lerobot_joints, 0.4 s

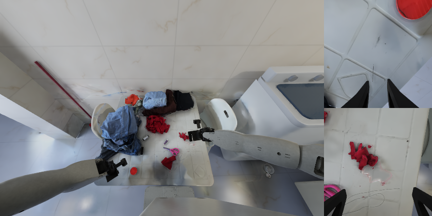R joints -46 -52 90 103 -104 -21 -49, 482 -177 153, 37 6 -93, 14 -99 -1, 89. L joints 35 73 -97 -104 41 40 3, 253 391 62, 0 1 -100, -84 -54 -1, 25. Torso joints -135. Base. Camera 161 61 930, 59 1 -81, 0 -100 -1
{"right_j1.pos": -46.1, "right_j2.pos": -52.4, "right_j3.pos": 90.0, "right_j4.pos": 103.3, "right_j5.pos": -104.3, "right_j6.pos": -20.9, "right_j7.pos": -48.6, "right_grip.pos": 99, "left_j1.pos": 34.6, "left_j2.pos": 73.4, "left_j3.pos": -97.1, "left_j4.pos": -104.4, "left_j5.pos": 41.3, "left_j6.pos": 40.3, "left_j7.pos": 2.7, "left_grip.pos": 28, "t1.pos": -135.0, "forward.pos": 0.0, "left.pos": 0.0, "turn_left.pos": 0.0}

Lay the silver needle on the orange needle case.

{"right_j1.pos": -46.1, "right_j2.pos": -52.4, "right_j3.pos": 90.0, "right_j4.pos": 103.3, "right_j5.pos": -104.3, "right_j6.pos": -20.9, "right_j7.pos": -48.6, "right_grip.pos": 100, "left_j1.pos": 30.8, "left_j2.pos": 74.7, "left_j3.pos": -93.0, "left_j4.pos": -103.5, "left_j5.pos": 32.9, "left_j6.pos": 38.3, "left_j7.pos": 8.8, "left_grip.pos": 29, "t1.pos": -135.0, "forward.pos": -0.2, "left.pos": 0.3, "turn_left.pos": 0.0}
